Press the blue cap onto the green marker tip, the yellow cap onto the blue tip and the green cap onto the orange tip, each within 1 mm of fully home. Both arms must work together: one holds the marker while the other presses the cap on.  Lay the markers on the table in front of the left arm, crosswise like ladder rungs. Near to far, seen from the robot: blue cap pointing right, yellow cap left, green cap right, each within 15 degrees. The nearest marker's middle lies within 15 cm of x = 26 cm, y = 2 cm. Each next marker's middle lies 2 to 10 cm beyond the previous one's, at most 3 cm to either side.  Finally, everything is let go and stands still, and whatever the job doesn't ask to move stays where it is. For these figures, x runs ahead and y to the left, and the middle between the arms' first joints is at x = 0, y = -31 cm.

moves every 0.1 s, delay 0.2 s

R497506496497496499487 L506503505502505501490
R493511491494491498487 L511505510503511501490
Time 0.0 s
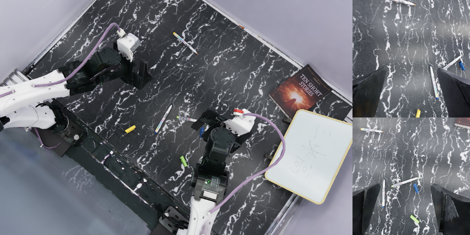C581 R533717287529557577585522452091 L472736334567557546571467438091

R488520484489486497478 L520508517506518502482
R483527479486481496487 L528506524508523501488
R480531474485479495479 L537500527511528498481
R478532471485477495487 L544492530512530495489
R477531469485477495478 L547489531513531494482
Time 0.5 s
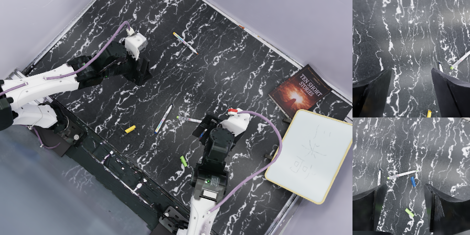C581 R531723283522564574590516459065 L474745338567564537565472430069

R477530470485476495487 L547489530514532494489
R476530471485475495491 L545492529514532495492
R474532471485475495500 L543494529513533495500
R474532470485475495500 L541497529513532496500
R474532470485475495500 L538500527512532497500
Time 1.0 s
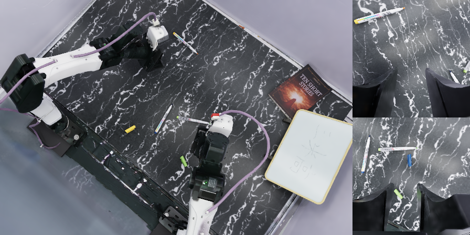C581 R524735273509577563598506479042 L488750349576562518539479411050

R476532470486475495500 L535504524510532499500
R477532470486475496500 L533507522509532500500
R478532471486476496500 L530508521508531500500
R480529474487478497500 L524509516507529501500
R483524479489481498500 L516508510505524501500
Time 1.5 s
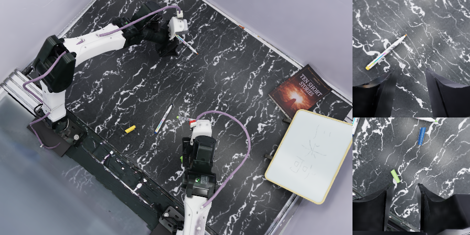C581 R516748263499587548600499505042 L503754361580561499507490401050

R486522481489483498500 L511506505504522501500
R488520484490485498500 L508504503503520501500
R489518485490486499500 L508502503502518500500
R491516486491488499500 L505502502501515500500
R493513487492490499500 L502503499500513501500
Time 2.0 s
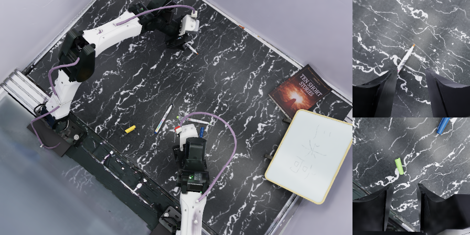C581 R511756257494593537597497524042 L511758368576563485482498402050

R493512488493491499500 L501502498499512501500
R493512488493491499500 L501502499500511500500
R494513488492491499500 L501503498499511500500
R494513489492491499500 L500504498499511500500
R495510490493493499500 L500500498498509499500
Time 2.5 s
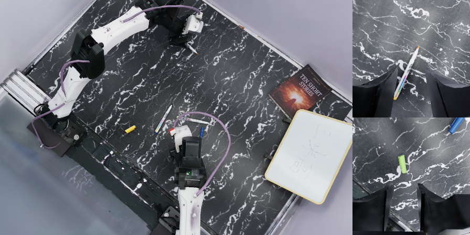C581 R510760255492595531595497532042 L513761370573565478470501405050

R496507491495494500500 L498499495498506499500
R497504492496496500500 L496496494497504499500
R498503492496496500500 L497494495497503498500
R498503492496497500500 L497494495497503498500
R498503492496497500500 L498494495497503498500
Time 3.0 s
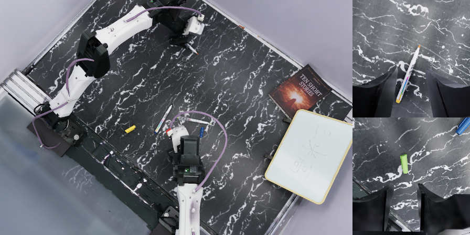C581 R509762255491596527593498537042 L514763370570567475464502407050

R498503493497498500500 L498494496497502498500
R498502495 L499494498
R498502497 L500494499
R499501498 L501495500
L502495501
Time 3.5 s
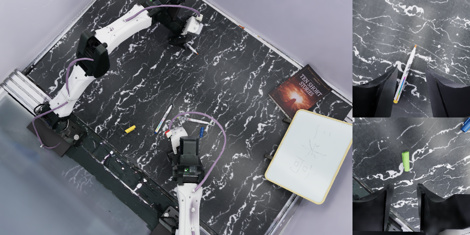C581 R509762253491597525592499539042 L513763369570565471462499407050

L502495501
L502496501
L502497501
L502497501
L501497501
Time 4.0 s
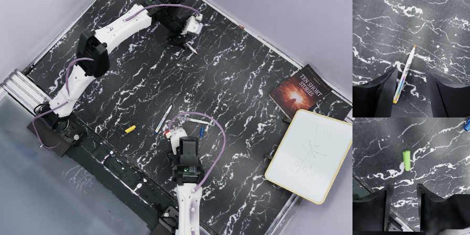C581 R509763253491597524592499539042 L513762369571565471462499407050

L501497501
L501498501
L501498501
L501498501
L501498501
L501498501
L501498501
L501498501
L501498501
R496504507 L498503506
R492509514500499501500 L496509512
R491517517501498501500 L495517514
R492521518 L493526514
R494519519503500500500 L492537511
R496513515503501500500 L494539505497501503500
R497512512 L494543500496501504500
R499511509503501500500 L495542498496501504500
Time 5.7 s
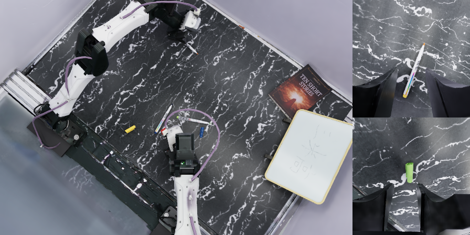C581 R506769256490597521590500543042 L513760374573563475463505407050

R499512507 L495540497496501504500
R499512506 L495538498496501504500
R499508507 L494536498496501504500
R500507507 L494538497495501504500
R500508506 L493539497495500504500
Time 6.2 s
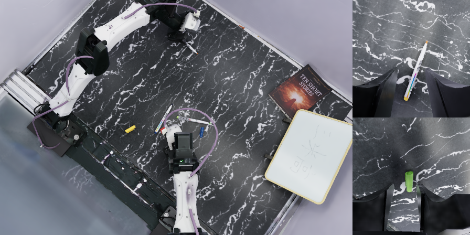C581 R505773257489597522590500543042 L513764375573563475463506407050

R500508505 L493539496495500504500
R500507504 L492538496495500505500
R500506504 L493533497495500504500
R500504504 L494529498496500503500
R500503503 L494529497495500504500
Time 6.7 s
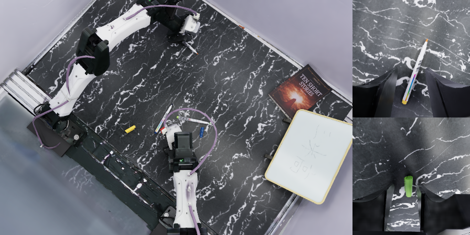C581 R505775258489597523590500543042 L513768375573563474463505407050

R500502503 L493530496495500504500
R500502503 L492529496495500504500
R500502503 L492529496495500504500
R500502503 L493527496495500504500
R500502503 L495521497496501503500
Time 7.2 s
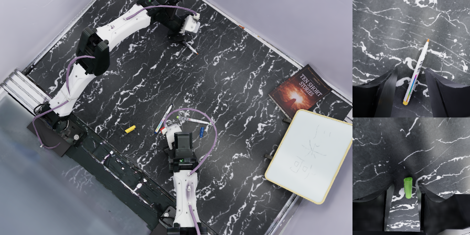C581 R505776258489597524590499543042 L513769375573563474463505407050

R500502503 L498510498
R500502503 L499505497
R500502503 L499505498
R500502503 L499505498
R500502503 L498505498
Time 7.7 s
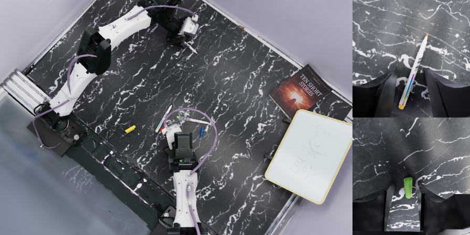C581 R505776258489597524590499543042 L512773375572563472462501407050

R500502503 L498505499
R500502503 L497504500
R500502503500501500460 L497504500500499502460
R500502503500501500460 L497504500500499502460
R500502502500501500472 L498504501501499502462
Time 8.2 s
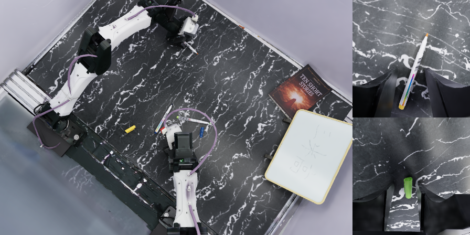C581 R505776258489597524590499543036 L512773374572563471462501408044

R500502501500501500489 L499504502501499502489
R500502501500501500489 L499504502501499502492
R500502501500501500489 L498504503501498502492
L498504503501499502492
R500497501500502500490 L497497500500498502492
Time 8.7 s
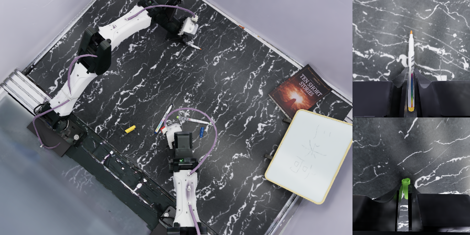C581 R505776259490596524591499542012 L511774374572563470462500408009

R500493502501504501490 L496490497
R501487505503510502490 L491483489497496502492
R501480508504515503490 L486476481495494502492
R502474513507521504490 L482469472493491502492
R504468518509525505490 L481464467491490502492
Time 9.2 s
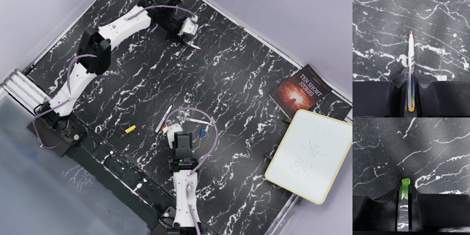C581 R505776258490596525592500539012 L511774373572563471462500407009

R505465524511528505490 L485459465491490499492
R507465526512529506490 L490454465491490496492
R509468527511530506490 L494449464493491494492
R510469528512530507490 L497445464494491492492
R510468531513530507490 L499442466495491490492
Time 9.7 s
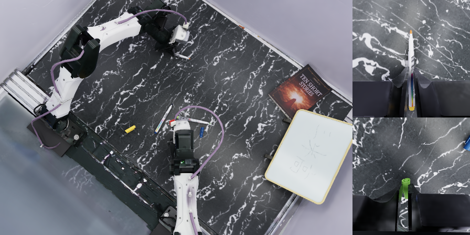C581 R504769263491594533599505514012 L498773361568567470474484405009

R510467534515529508490 L500441467495491489492
R509466536516529509490 L499442468495491488492
R510465537517529509490 L498445467495491489492
R509465538517529510490 L497448465495491489492
R510464539517529510490 L498449465495492489492
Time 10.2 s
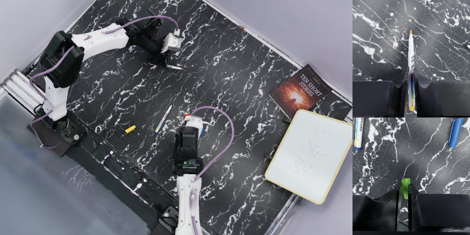C581 R505765269493590543597515483012 L491767347569566471487473405009

R510464540518528510490 L498450465495492489492
R510463540518528511490 L497452465494491489492
R510464540519527512490 L496454464494491490492
R510463540519527512490 L495455463494491490492
R510463541519527513490 L496455464494491490492
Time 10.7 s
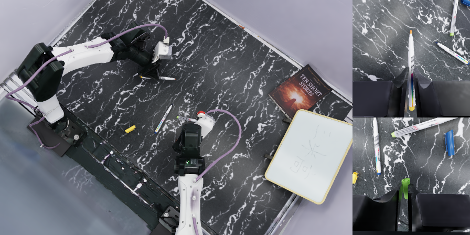C581 R505760278496584553585531457012 L484760333572564473498463407009

R510463540519527513490 L495457463493491490492
R509464540519527514490 L495458463493491490492
R509465540519526515490 L494460462493491490492
R507466540519525515490 L494461462492491490492
R506469538518524515490 L495462463493491490492
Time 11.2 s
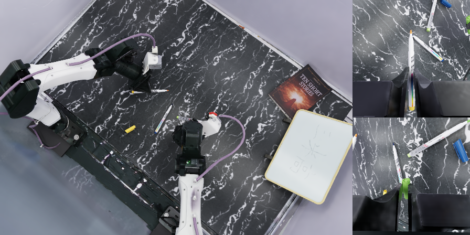C581 R505754287500576565563550441012 L477754318575562476508455411009

R506474530514519511490 L500466474494493490492
R504475528514518511490 L502468477495494491492
R500475526514516511490 L503471480495494491492
R499476524513515510490 L502473480496495491492
R497479521513514510490 L502472480497497491492
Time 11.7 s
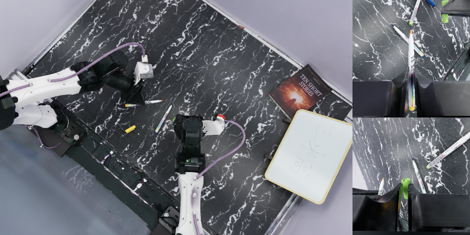C581 R505749296504568573539567437012 L472750307577560478517448416009

R498482517512514510490 L505471484498497490492
R498484515511513509490 L506472486498498490492
R501487511509511506490 L505475489498499491492
R501487510508510505490 L507475490499500490492
R500488508508509504490 L508475490500500490492
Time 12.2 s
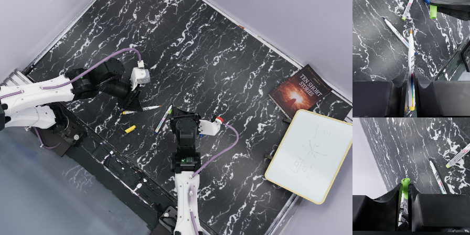C581 R501746300505561579521577439012 L471748301577560480521445419009

R500489507507508503490 L508475490500501490492
R500490506506506502490 L509475492500501490492
R501490505506505501490 L510475494501501489492
R503490505505505500490 L510476495501501489492
R503491504504504499490 L509476495501502489492
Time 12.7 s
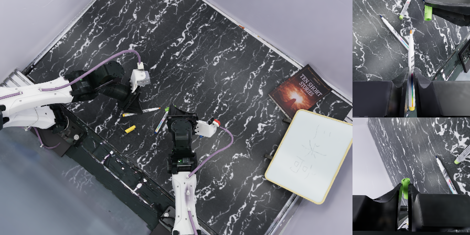C581 R499745302506558581512580441012 L471748300577560480523444420009

R504491504504503498490 L509476496501502489492
R505491504504503498490 L508476495501502489492
R505491504504503498490 L508476495501502490492
R505491504504503498490 L507478495501502490492
R505491503504502498490 L506483496500502493492
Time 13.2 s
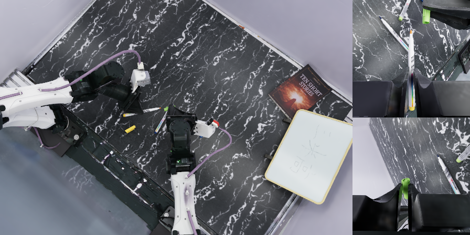C581 R498745302507558581511581442012 L472747299578559481522444420009

R503493502503501499490 L504490497499501496492
R502494501 L501497497
R501495500 L500499498
R501496500
R501497499
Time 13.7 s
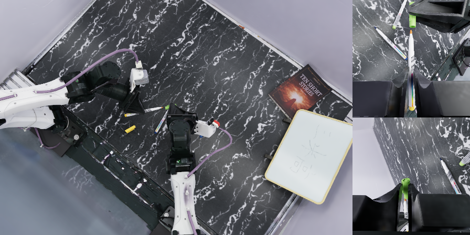C581 R499744303509556583511582444012 L473742299582553481518443420009

R501497499
R501498499
hold
hold
hold
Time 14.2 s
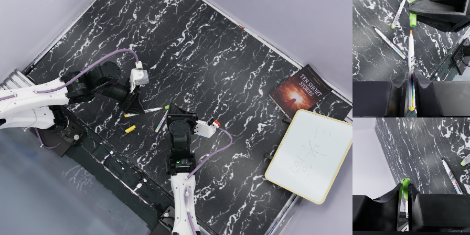C581 R499743303509555583511583445012 L473742298582553480517443420009

R499502501
R499503502
R499503502
R499502502
R499503502
R499503502
R500503502
R500503501
R499503501
R499502501
hold
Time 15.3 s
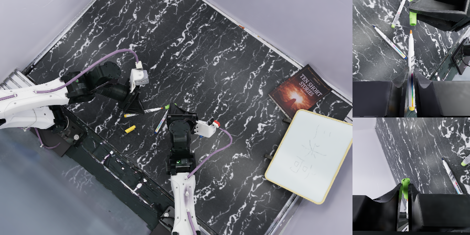C581 R499743303509555583511583445012 L473742298582553480518443420009

hold
hold
R499498501
R500498501
R500498501
R500498501
hold
hold
R501498501
R500498501
R500498501
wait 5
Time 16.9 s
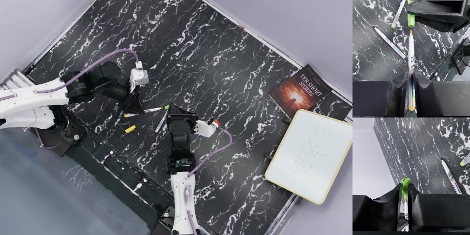C581 R499744303509555583511582444012 L473742298582553480517443420009

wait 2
R498500500
R496501499
R494501499500499500490
R492501498500498500490
R492501498
R490501498
R489501497500497500490
R489501497
R490500497
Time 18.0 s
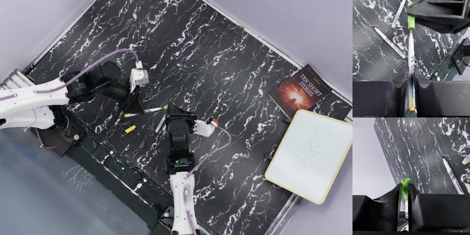C581 R498743303508555583512582445012 L473742298582553480517443420009

R489500496
R488501496
R489501496500501500490
R490500496500503500490
R492500496500505500490
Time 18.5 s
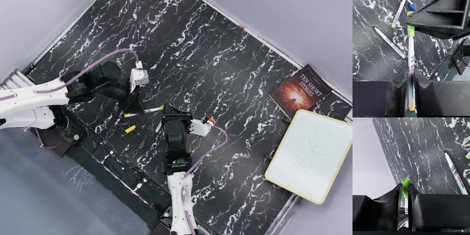C581 R494743303505555583514582445012 L473742298582553480517443420009

R492500495500505501490
R493501495500505501490
R493501495499505502490
R490500494499504502490
R487500494499502502490
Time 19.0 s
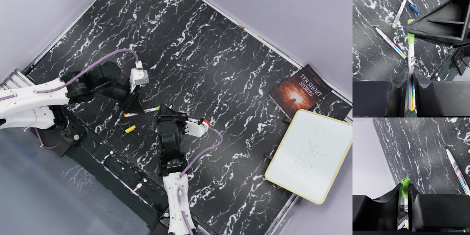C581 R491743302508554584514582445012 L473742298582554480518443420009

R486500494
R500500500500500500490
R500500500 L502498500
L502498500
R497500500 L502498500
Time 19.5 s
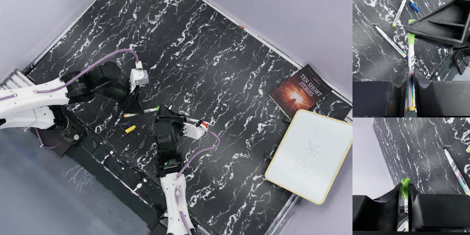C581 R491744302512554583513582444012 L473742298582554480519443420009

R486499498500496502490 L509494504502500495492
R476499496500493504490 L515490508504499493492
R476499496500493504490 L515489508504499493492
R468499494499489506490 L517483511506498491492
R460498493499486508490 L519479514507497489492
R455498492499484509490 L521475515508497487492
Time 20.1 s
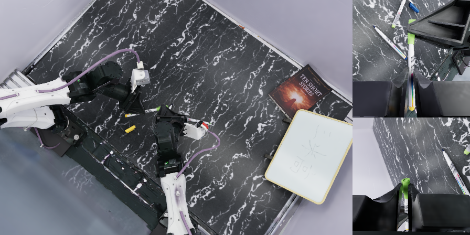C581 R492744302514555583513582444012 L474743298582554479518442420009

R455498492499483509490 L521475515508497487492
R451497491499482510490 L523472517509496486492
R448497490499481511490 L524470518510496484492
R445496490499479511490 L526467519510495483492
R443496489499478512490 L527465520511495482492
R440496488499477512490 L528463521511495481492
R437496487499476513490 L529461522512495480492
R437496487499476513490 L530461522512495480492
R437496487499476513490 L529461522512495480492
R437496487499476513490 L529461522512495480492
R437496487499476513490 L529461522512495480492
R437496487499476513490 L529461522512495481492
R437496487498476513490 L529461522512495481492
R444498486498478512490 L526464520511495482492
R444499486497478512490 L526464520511495482492
R444499486497478512490 L526464520511495483492
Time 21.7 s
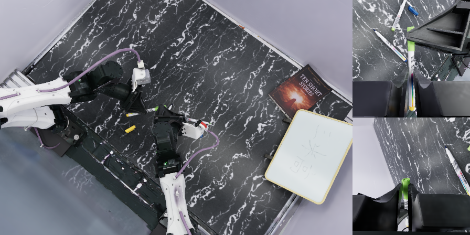C581 R490743302512554583513582445012 L475742299583552480517443420009

R444499486497478512490 L526464520511495483492
R444499486497478512490 L526464520511495482492
R453499488498482510490 L521470517509496485492
R462499490498485508490 L517476513507497488492
R474500493499490506490 L511484508505498492492
R486501496499495503490 L504493504502499496492
R492501497499498502490 L501497502501499499492
R498501499500501501490 L498502499500500501492
R498501499 L497501499
R499501499 L496501499
R499501499499500501521 L495501499
R500501499499500501521 L493501499
R503500499499500501519 L491501498
R506500498 L489501498
R509494489 L486502497
R514487480 L483504496
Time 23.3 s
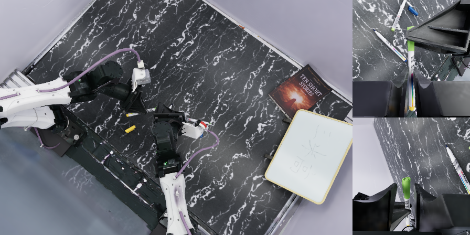C581 R490743302511554583513582445032 L475742299583552480516443420009

R514486476497496497500 L477510501503503505492
R512490474493492494500 L470516507507505509492
R514506473487487489505 L465522520512508512492
R515517473482483487505 L464522530515511514492
R512514478485485489500 L472515524513511511492
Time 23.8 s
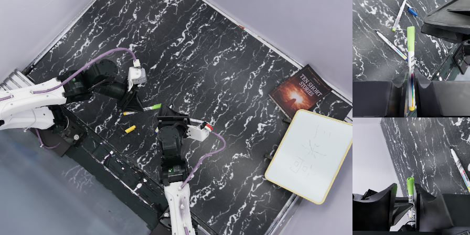C581 R493736298509552585516583447032 L472741300583552481514447417009

R512510479487484489500 L474516525513514510492
R511510479488483489500 L472520524512516511492
R511509481489485490500 L473520522509516511492
R514510482488484490505 L474518528509516510492
R514513482487483490505 L474518526509519509492
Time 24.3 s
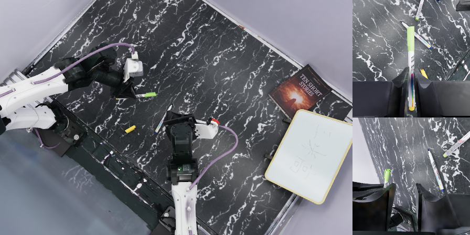C581 R499740293503564577536571439036 L465744314576563484510464407009

R513514483488485491500 L476516521507518508492
R514519483486484490500 L475517522507520507492
R513522481485483489500 L474518522506522507492
R512519484486484491500 L476515519504520506492
R514520483486484490500 L476517520503521504492
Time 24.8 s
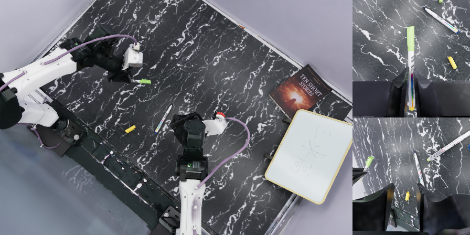C581 R505742290500571570554559440040 L460749329568571482497478403009

R514521482486483490500 L476517518502523503492
R512519483487485491500 L478514514501521502492
R514519483486484491500 L478515517500521500492
R515519483486484490500 L477516515499522499492
R513517484487486491500 L480513512497520498492
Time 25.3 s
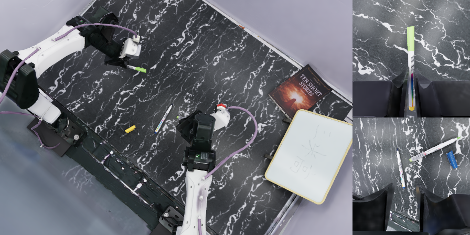C581 R511747288497580561571544445040 L455755344561576477478488403009

R514520483486485491500 L480517513497520496492
R515520482485484491500 L480517510496521494492
R514518484486486492500 L482514506495519494492
R515519483486486491500 L483515504494517492492
R513519482486486491500 L485513498493516492492
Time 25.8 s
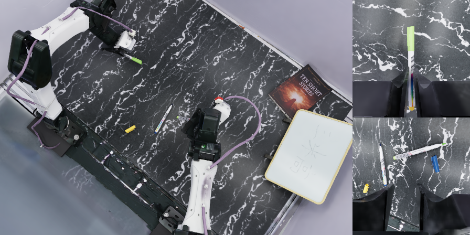C581 R516751287497586550584529454040 L451762358558575469457496410009

R514518482486487491500 L487511495493514491492
R511514484489491493500 L490506490492510493492
R511513484489491493500 L491505486491508494492
R510512485489491493500 L492503484491506495492
R510513486488491492500 L493504485491505496492
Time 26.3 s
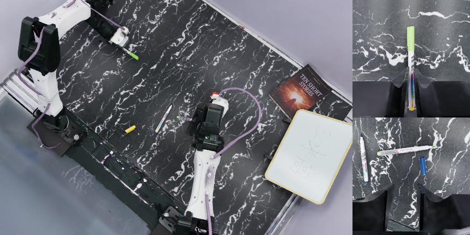C581 R520756285498591541592517466040 L448769365559571463444503418009

R510514485488492493500 L491505484490503497492
R507511484490494495500 L492502483489502498492
R506510485490494495500 L492502483489501499492
R505511486489493494500 L493502483489501499492
R504511487489493494500 L493502482489500499492
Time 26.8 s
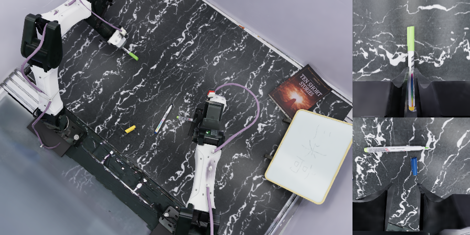C581 R523759284501594535596508475040 L448772367560569460439508421009

R503510487490495495500 L493502481489500500492
R501507486492497497500 L492502481489500500492
R499504487494498498500 L492501481489500501492
R498503488495499499500 L492501481489499501492
R497503488495500499500 L491501481489499501492
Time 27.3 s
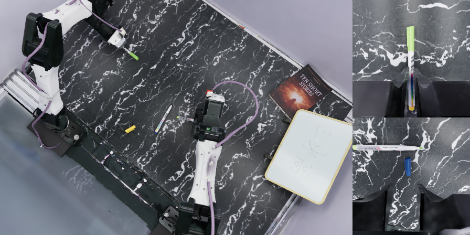C581 R525761284504595530598502480040 L448773367561568459438509422009

R497503489495500500500 L491501481489499502492
R497503491496500500500 L491501481489499502492
R498502494 L491500481490499502492
R499502497 L492500482491500502492
R499501498 L494500484492500502492
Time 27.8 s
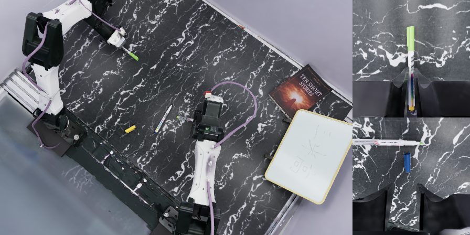C581 R525762281505596527598501481040 L448773367562567459439508421009

L496499487494501501492
L499499492496500501492
L500499496
hold
hold
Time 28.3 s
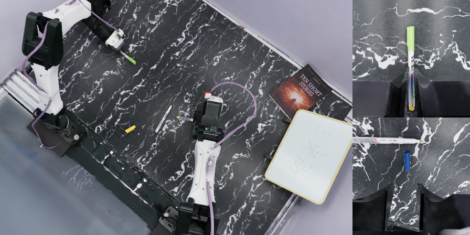C581 R525762281505596526598500481040 L446773363560565454438501421009

hold
hold
L501500501501500500522
L501500501501500500522
L501500501501500500520
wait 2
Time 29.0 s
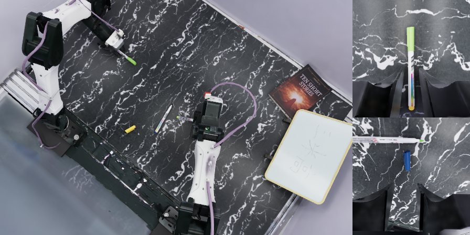C581 R524762280505597525598500481040 L446773362560565453438500421029

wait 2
R501505508 L503488499501499501500
R502511514 L506477495502498502500
R502519517 L514468487503495504500
R502524520 L522461479506493506500
R503522521 L527459477508493507500
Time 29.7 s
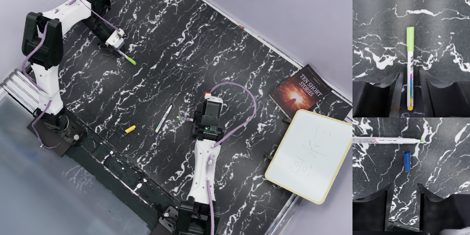C581 R524764281504597524598500481040 L446772362560565453440498420029

R503517519504499499500 L529465478508491509506
R503514516504499499500 L528474481508489511506
R502514513503499499500 L527482479507487513500
R502513509 L520488487507489511500
R501513505 L521487489509489510500
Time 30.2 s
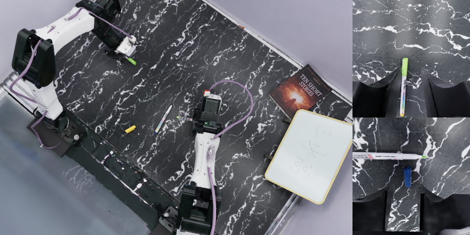C581 R525771285504597525598501481040 L456760349558571460446496416035

R501512503 L522487489510487510500
R501511503 L527486483510487511500
R502510503 L524486487510489508500
R502509503 L525486488510488507506
R502508502 L525487490511486508506
